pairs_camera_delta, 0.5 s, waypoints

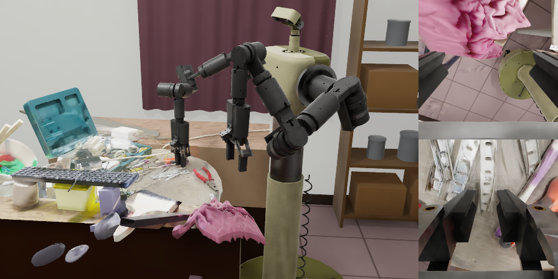R -131 107 2122, 0 94 35, -72 -24 65, 22. L 83 81 1425, -2 94 34, -35 -33 88, 78. Camera 857, 0 -94 -34

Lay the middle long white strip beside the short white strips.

R: position x=+0 y=+8 z=+4 rotation rx=-0.2 ry=-0.6 rz=+0.1 grip=-1 | L: position x=+0 y=+0 z=+0 rotation rx=+0.0 ry=-0.1 rz=-0.1
